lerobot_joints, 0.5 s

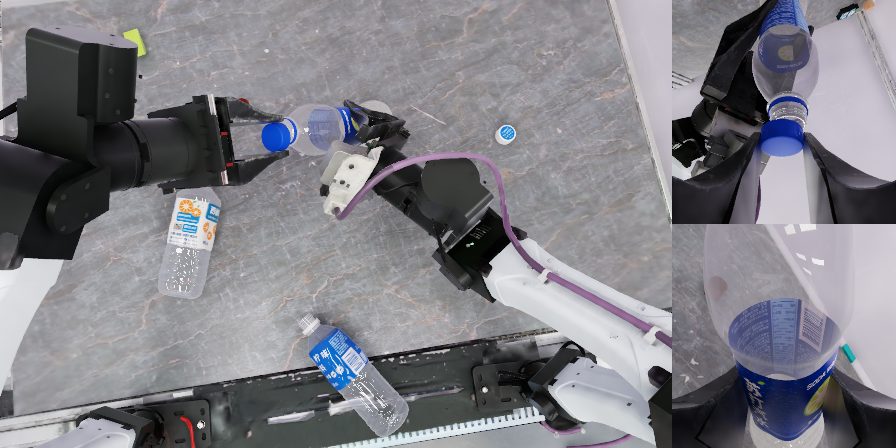R joints 35 91 44 40 -8 -42, 387 -31 182, 72 68 -13, 58 -50 64, 47. L joints -23 92 96 -59 25 -115, 333 52 292, 30 -60 -74, 93 2 37, 29. Camera 157 11 741, 17 -4 -98, -11 -99 2
{"right_j1.pos": 34.9, "right_j2.pos": 91.2, "right_j3.pos": 43.7, "right_j4.pos": 39.9, "right_j5.pos": -8.0, "right_j6.pos": -41.7, "right_grip.pos": 55, "left_j1.pos": -23.3, "left_j2.pos": 92.4, "left_j3.pos": 96.4, "left_j4.pos": -59.1, "left_j5.pos": 25.3, "left_j6.pos": -114.9, "left_grip.pos": 34}

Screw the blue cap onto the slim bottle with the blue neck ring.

{"right_j1.pos": 34.7, "right_j2.pos": 91.2, "right_j3.pos": 43.7, "right_j4.pos": 40.7, "right_j5.pos": -8.2, "right_j6.pos": -41.7, "right_grip.pos": 3, "left_j1.pos": -24.4, "left_j2.pos": 94.6, "left_j3.pos": 95.7, "left_j4.pos": -55.5, "left_j5.pos": 23.8, "left_j6.pos": -104.7, "left_grip.pos": 0}
